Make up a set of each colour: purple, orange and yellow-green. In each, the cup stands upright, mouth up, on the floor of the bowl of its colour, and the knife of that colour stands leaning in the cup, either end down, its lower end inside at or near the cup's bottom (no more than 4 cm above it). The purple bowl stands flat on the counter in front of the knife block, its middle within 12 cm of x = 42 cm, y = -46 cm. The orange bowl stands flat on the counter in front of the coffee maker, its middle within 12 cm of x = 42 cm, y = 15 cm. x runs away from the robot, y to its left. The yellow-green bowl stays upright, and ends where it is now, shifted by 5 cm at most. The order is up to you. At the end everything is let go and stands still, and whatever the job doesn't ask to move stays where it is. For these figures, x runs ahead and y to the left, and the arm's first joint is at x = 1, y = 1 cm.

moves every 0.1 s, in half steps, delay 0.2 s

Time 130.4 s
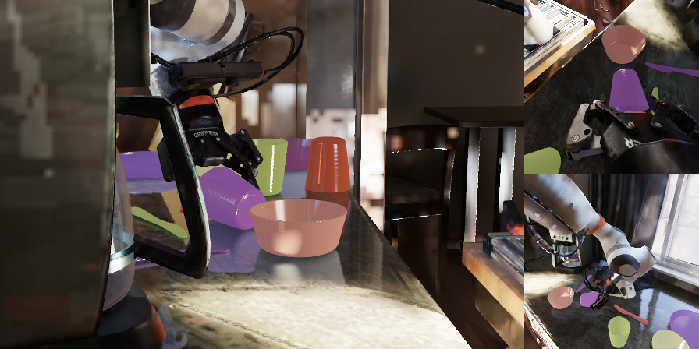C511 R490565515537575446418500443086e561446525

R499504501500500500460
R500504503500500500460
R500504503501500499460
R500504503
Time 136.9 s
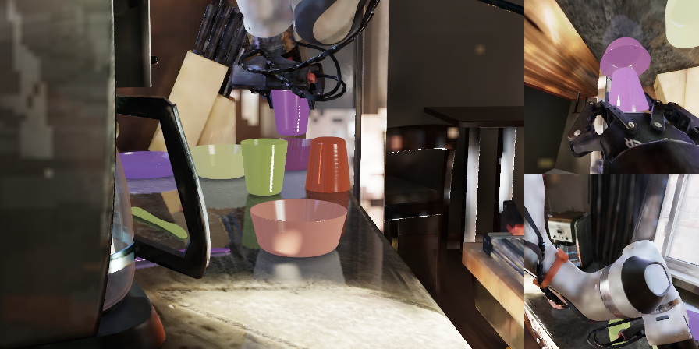C511 R515543629520574564405499531075e585432528

hold
R499524499
R497544494
R495556493
R494560495
R493552496
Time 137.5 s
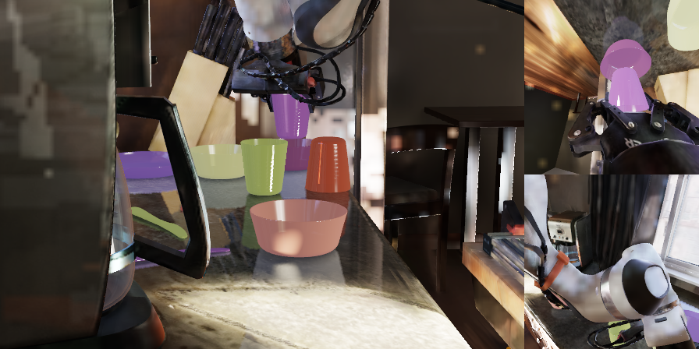C511 R516546629521574564405499532075e583433529

R490542499497498506490
R489528500497496506490
R487522502497496506490
R489520503497496506490
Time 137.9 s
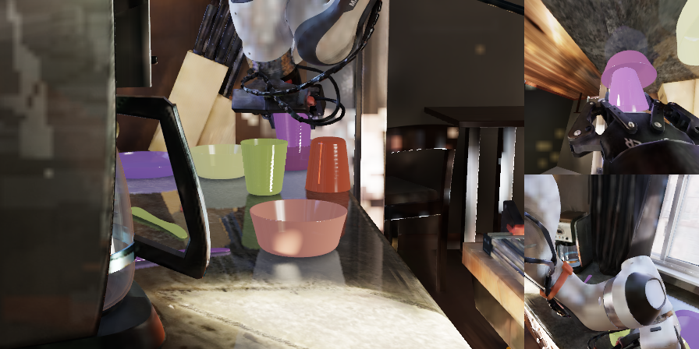C511 R516553628522573564405500533075e580435531

R489522503499496507490
R490524505499496507490
R492526503497496506490
R493524505497496506490
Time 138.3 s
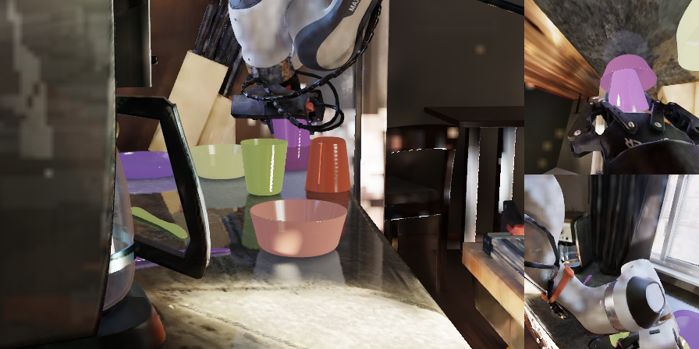C511 R516555628522573564405500532075e579436531

R493516505497498506490
R493510505497498506490
R493506505499496504490
R493504505499496504490
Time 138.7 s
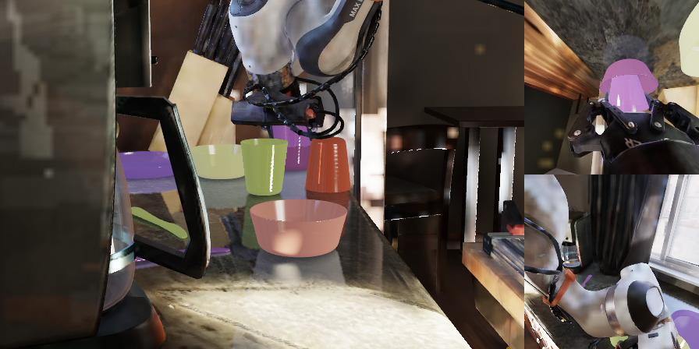C511 R516557628522574564405500532075e578436532

R493506505499496504514
R494504503499498504514
R497504500497498503514
R497502497499498501507
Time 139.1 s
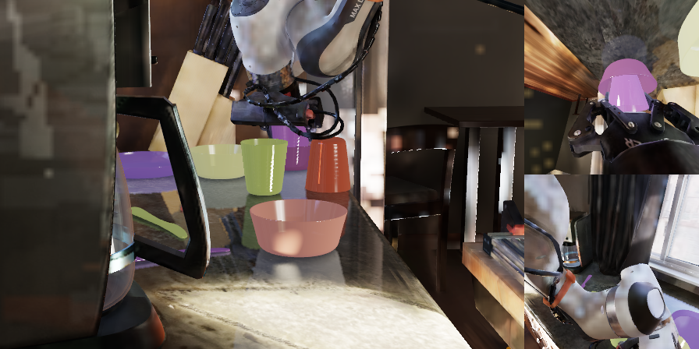C511 R515558629520574564405498531082e578437532

R498502496
R500502494
R501500496
hold
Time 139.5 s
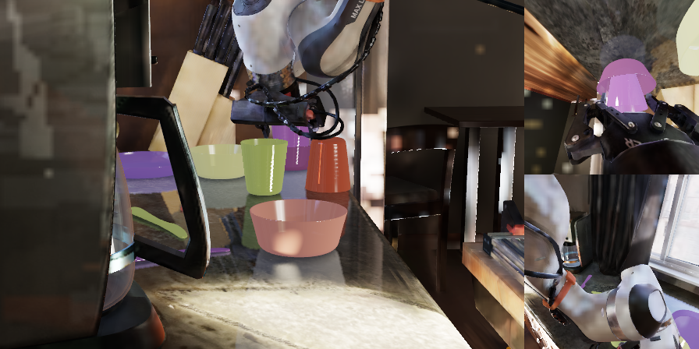C511 R515558629519575564405498531089e577437533

hold
R504500498
R504500498
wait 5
R498480493
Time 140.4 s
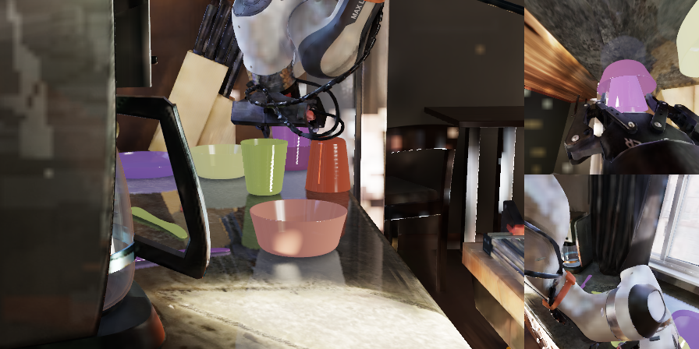C511 R515558628519575564405498531089e578436532

R497460486
R490420469
R490386452
R491402427487498502500
R496430404476492505500
R501466390466488504500
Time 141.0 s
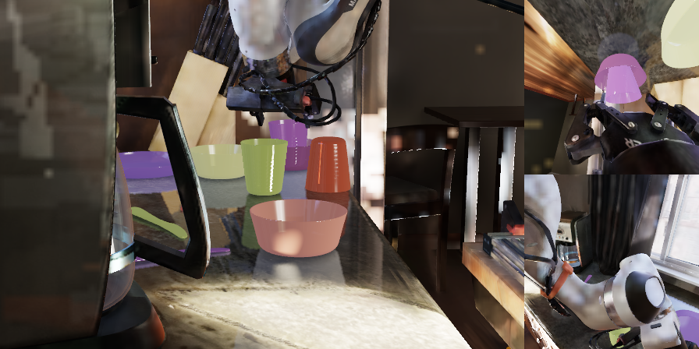C511 R510547625516575564404496528089e582433529

R504488387463486504500
R497498385462484506500
R491500386461482507500
R490500387461482507500
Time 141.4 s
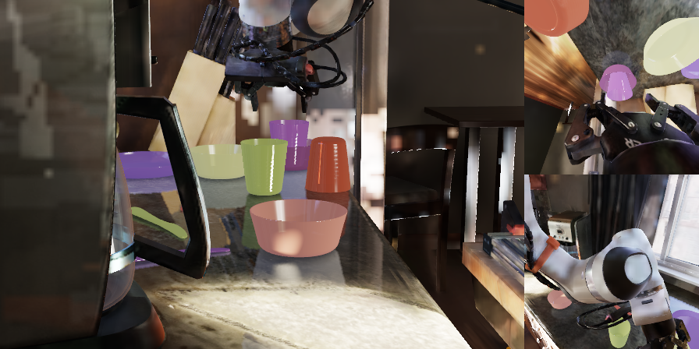C511 R509544611510585552402498522089e590429524

R488498389461482507500
R488496389462482506500
R487496387461480504500
R487496387461480504500
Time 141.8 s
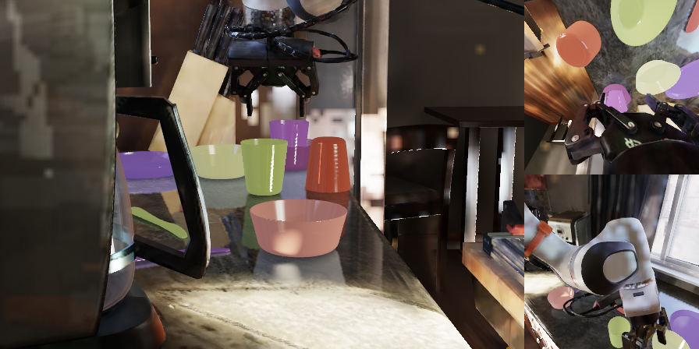C511 R506545596503593536401499512089e594427520

R487496393462482503500
R495496417470488500500
R500494426474490498500
R503494432477492495500
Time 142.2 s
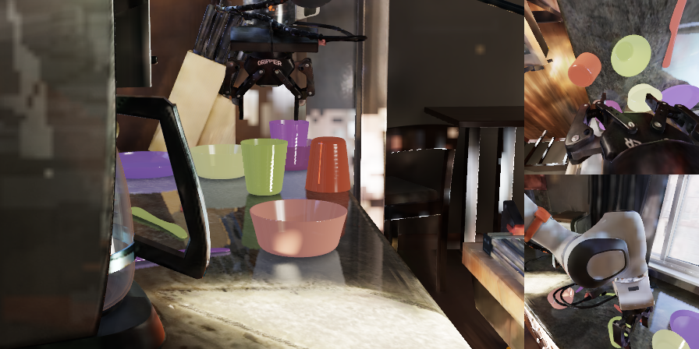C511 R502545582497598519400497503089e597426518

R503494435477492495500
R503494440480494495500
R505492447481494497500
R504490455484496496500
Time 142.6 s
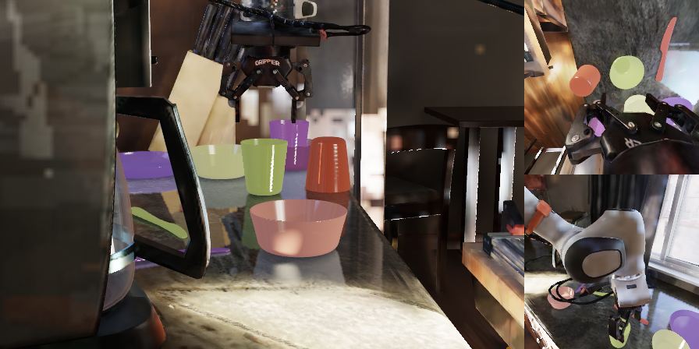C511 R501546576497599512400497498089e597426518

R504490457484496496500
R504490457486498495500
R504490457486498495500
R503490459486498495500
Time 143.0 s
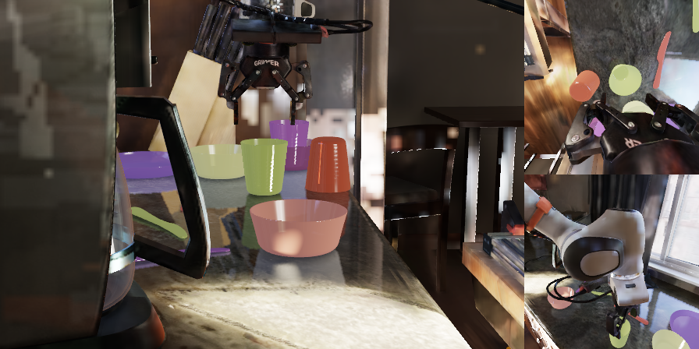C511 R501546571497600506400497495089e597426517

R501488466487498496500
R503488473490500496500
R503486479490502496500
R503486479493502496500
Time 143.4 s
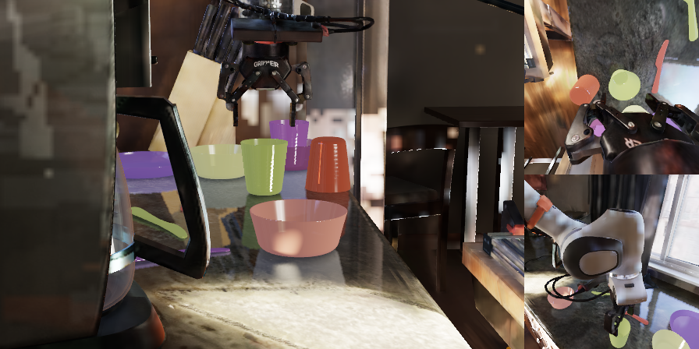C511 R501547569497600504400497493089e597426517

R502486480493502496500
R502486480493502496500
R502488483493502496500
R502492491
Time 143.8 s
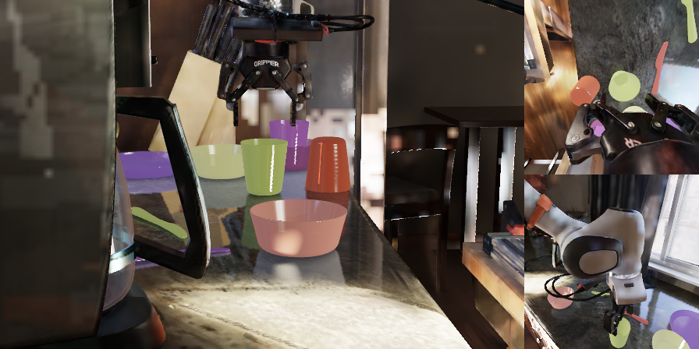C511 R501546567498600502400498494089e597425517

R501496499
hold
R502504504
R502504504
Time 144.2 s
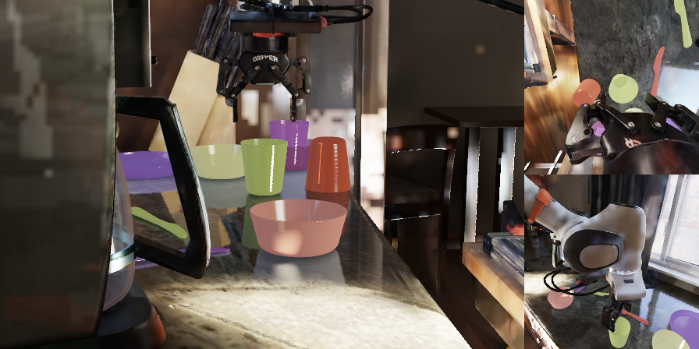C511 R501544566499600500400499494089e598425517

R500504503
R499504501
hold
hold
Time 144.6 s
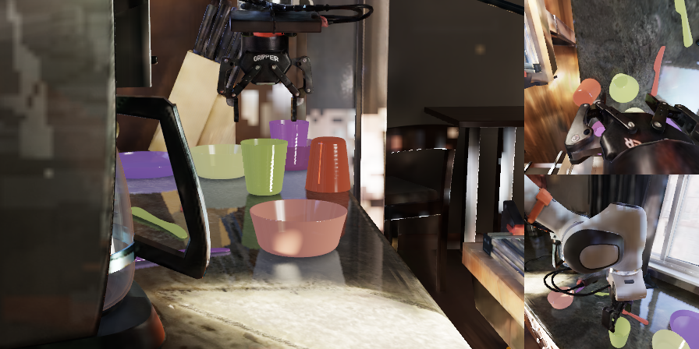C511 R501544566499600500400499494089e598425517

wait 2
R499526499
R496548496
R494568497
R493580499
R493562502
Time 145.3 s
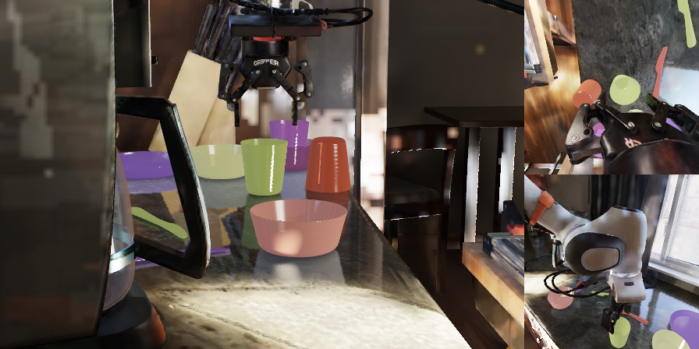C511 R502548565501600499400501494089e596426518

R493538502503500506500
R492516503503500506500
R492502503505500507500
R493500502503500506500
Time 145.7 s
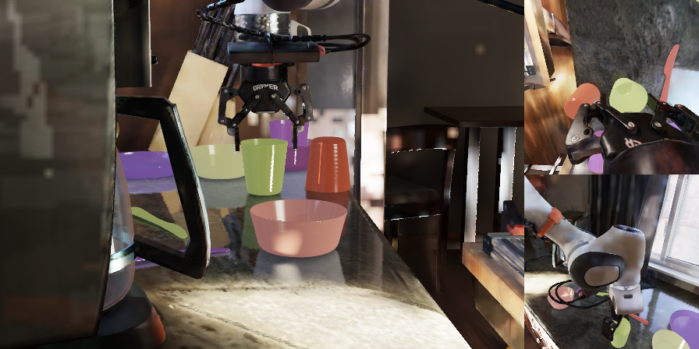C511 R502556565502600499400502495089e591427519

R493500502503500506500
hold
hold
R500500497500500503460
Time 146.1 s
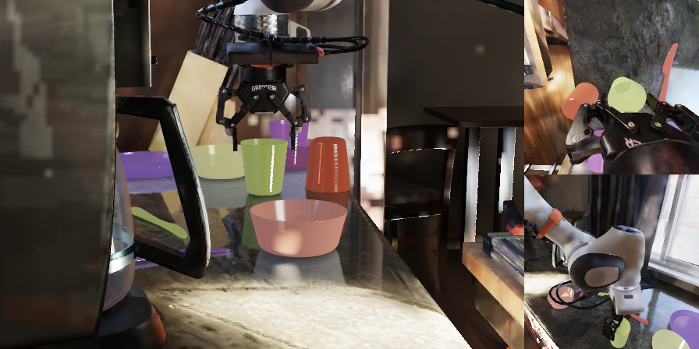C511 R501556566500600500400500495089e591428519

R503498497501500501460
R503496497500500500460
R503496497500500500460
R503496497500500500460
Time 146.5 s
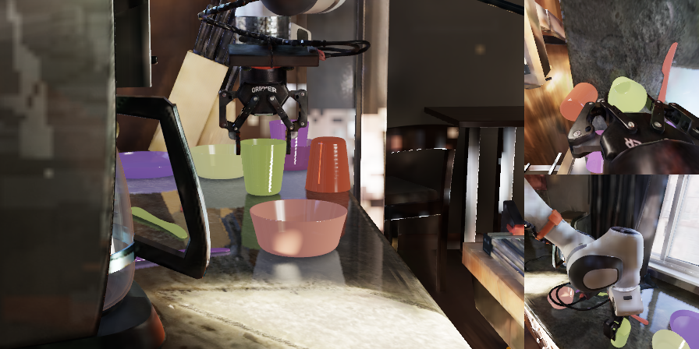C511 R501557566499600500400499495077e591427519

R501496499500500500460
R501496499
hold
hold
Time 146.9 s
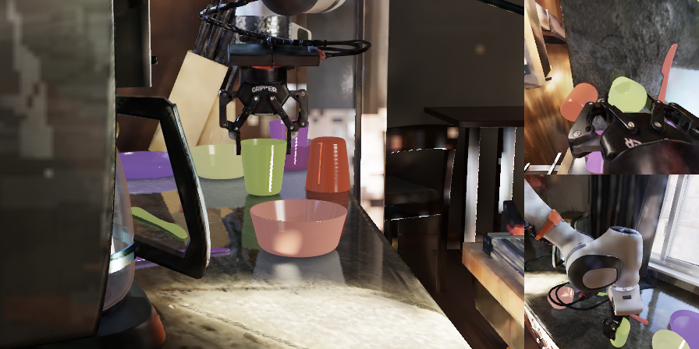C511 R501556566499600500400499494077e591427519

hold
R501480501
R500460503
R490426526500498500490
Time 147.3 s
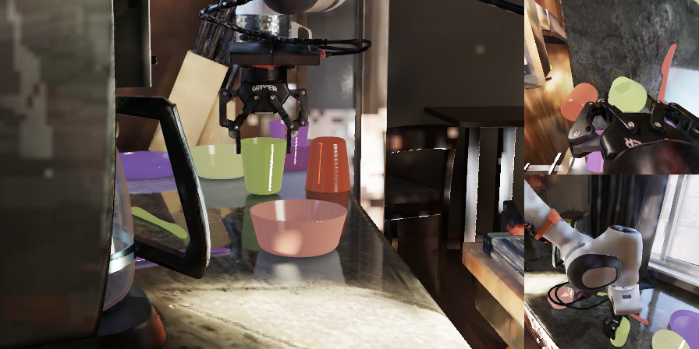C511 R501556566498600500400498494077e593427519

R482400546500496497490
R468388576498492496490
R457392597498490496490
R452420602500490494490
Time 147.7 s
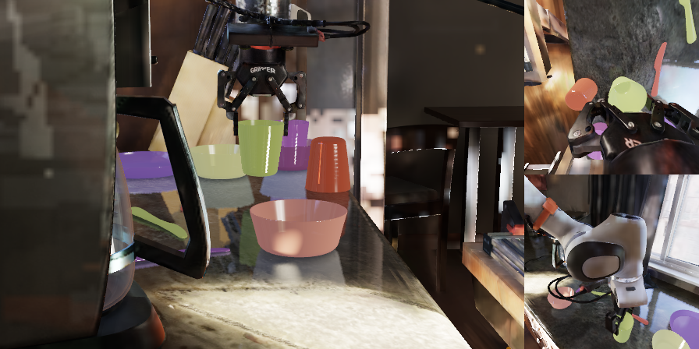C511 R498544570496600501400496494077e595426518

R450450601498490493490
R447478596497492492490
R445506596497492492490
R445524596495492493490
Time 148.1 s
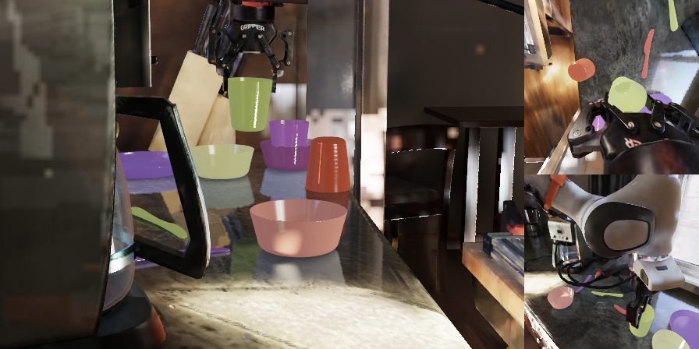C511 R494531583495600502401496490077e593427521

R447532590495492493490
R455532575495494493490
R462532562495494493490
R467532551495496493490
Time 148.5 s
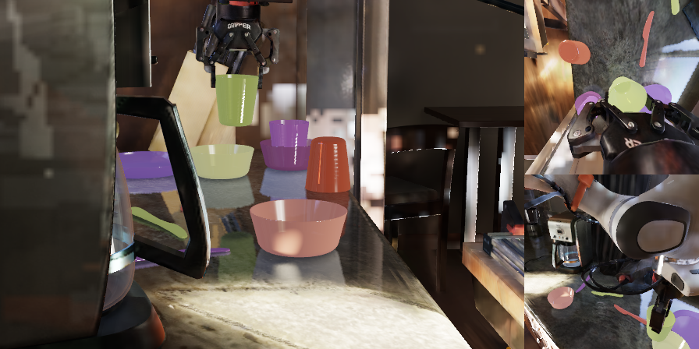C511 R488533595496600502401496487077e585431525

R472530542495496493490
R479524532495496493490
R481524529495496493490
R484522526496498496490
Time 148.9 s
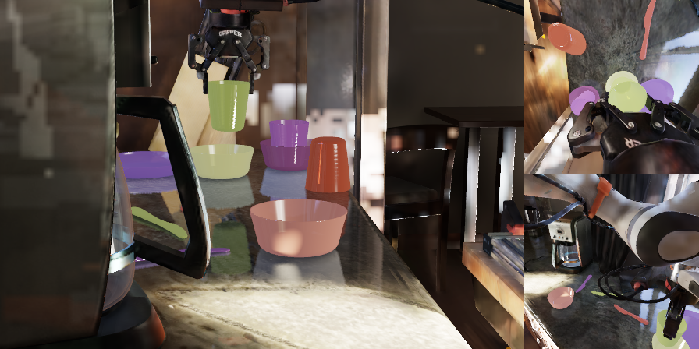C511 R485536600497600502401497486077e579434529

R484524526496498496490
R485524525496498496490
R484526526496496496490
R484526526496496496490
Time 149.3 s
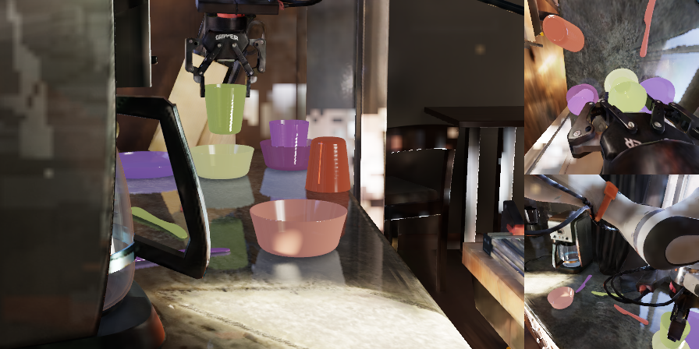C511 R484537602497600502401497485077e577436530

R487522523496498496490
R488518519
R491516513
R492514512496498496490
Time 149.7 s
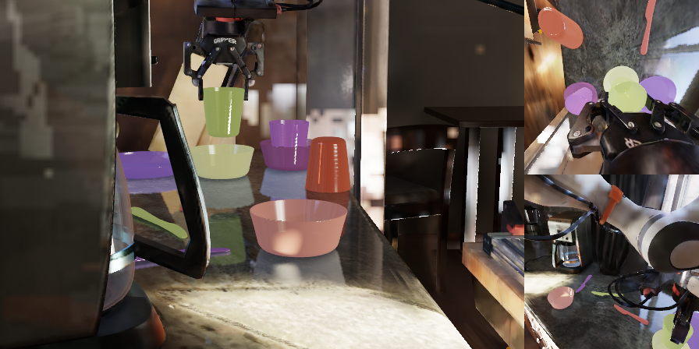C511 R483538604497600501401497485077e576437531

R493514510496498496490
R493514510496498496490
R493512510
R493510507
